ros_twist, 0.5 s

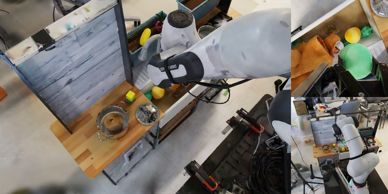R 668 -50 143, 12 -9 -99, 51 86 -2, 51. Camera 345 360 944, 34 -30 -89, -67 -74 0

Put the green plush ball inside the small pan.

twist: {linear: {x: 0.017, y: -0.122, z: -0.001}, angular: {x: -0.03, y: -0.04, z: 0.01}}
gripper: {position: 0.011}
